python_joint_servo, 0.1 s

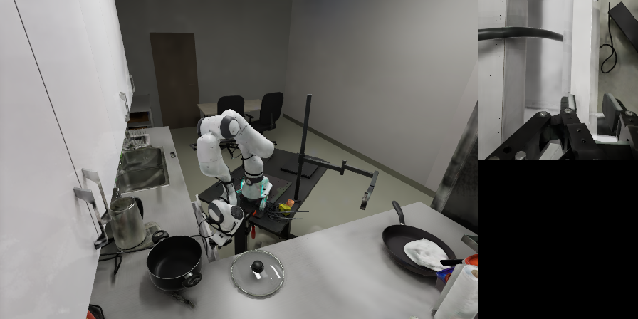R joints -13 44 16 -135 -89 143 35, 382 1 -46, 1 -42 -91, -78 57 -27, 34. Camera 1088 642 967, -74 -51 -45, -57 82 0
arm.servo_j([-0.229, 0.765, 0.288, -2.348, -1.548, 2.501, 0.619])
arm.gripper.move(0.034)

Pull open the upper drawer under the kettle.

arm.servo_j([-0.189, 0.785, 0.287, -2.377, -1.589, 2.498, 0.710])
arm.gripper.move(0.033)
